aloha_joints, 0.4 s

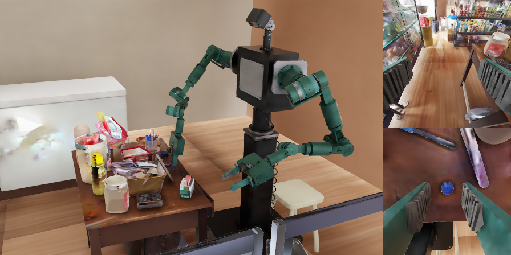R joints -59 73 41 -84 25 88 62, 395 -199 43, 18 0 -98, -4 -100 0, 37. L joints 116 98 -91 -121 26 27 -23, 362 466 248, 94 -1 -35, -1 -100 2, 80. Camera 937 1617 948, -32 -88 -34, -94 34 0
[2.029, 1.705, -1.591, -2.117, 0.452, 0.465, -0.401, 1.00, -1.036, 1.278, 0.715, -1.467, 0.431, 1.529, 1.075, 0.46]

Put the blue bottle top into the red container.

[2.029, 1.705, -1.591, -2.117, 0.452, 0.465, -0.401, 1.00, -1.040, 1.276, 0.714, -1.459, 0.432, 1.513, 1.071, 0.44]
